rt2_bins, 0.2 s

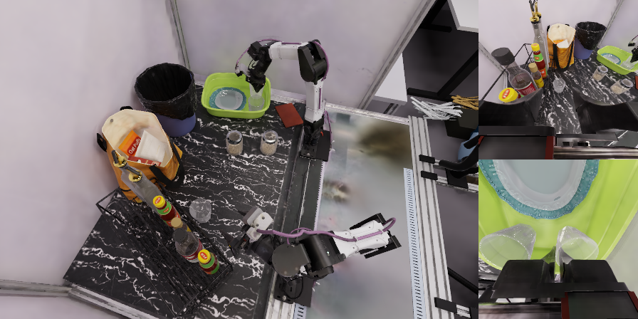R 333 -510 79, 35 7 -93, 27 -96 3, 6. L 213 281 344, 91 -41 -9, -41 -91 1, 69. Camera 142 451 972, 15 -49 -86, -96 -28 0

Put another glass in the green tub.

0 128 128 128 126 128 128 174 128 128 128 128 128 128 49
